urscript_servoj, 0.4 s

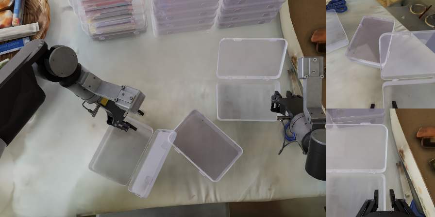R joints -16 54 -21 -114 68 28 -38, 381 -285 66, 62 -1 -79, 0 -100 0, 21. L joints -29 34 52 -77 7 -5 -76, 325 75 36, -27 -55 -79, -90 43 0, 34. Camera 151 5 889, 23 0 -97, 1 -100 0
servoj([-0.2849, 0.9381, -0.3742, -1.9953, 1.1917, 0.4889, -0.6560]) # right
rq_move(180) # right
servoj([-0.5057, 0.5977, 0.9019, -1.3459, 0.1144, -0.0855, -1.3307]) # left
rq_move(132) # left

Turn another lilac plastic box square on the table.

rq_move(176) # right
servoj([-0.5479, 0.6098, 1.0090, -1.3021, 0.0579, -0.1014, -1.2523]) # left
rq_move(255) # left
